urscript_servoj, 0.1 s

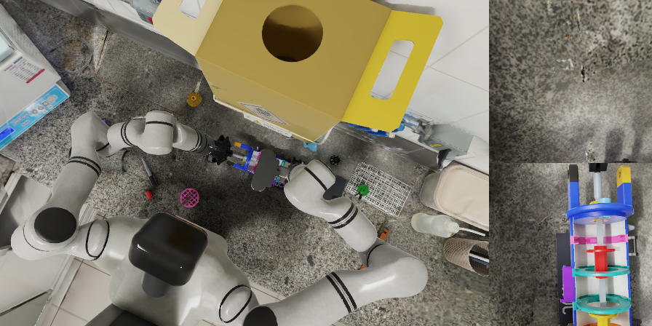R joints 61 67 -120 -104 -96 -94 151, 328 -182 110, 13 2 -99, 99 9 13, 23. L joints -50 -102 105 106 122 98 -340, 312 15 66, 15 -37 -92, 99 8 13, 6. Camera 216 -84 933, 10 4 -99, 41 -91 0
servoj([1.0683, 1.1668, -2.0892, -1.8213, -1.6767, -1.6451, 2.6431]) # right
rq_move(162) # right
servoj([-0.8812, -1.7884, 1.8365, 1.8514, 2.1232, 1.7104, -5.9321]) # left
rq_move(229) # left

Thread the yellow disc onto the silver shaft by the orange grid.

servoj([1.0683, 1.1642, -2.0907, -1.8219, -1.6767, -1.6482, 2.6441]) # right
rq_move(166) # right
rq_move(255) # left
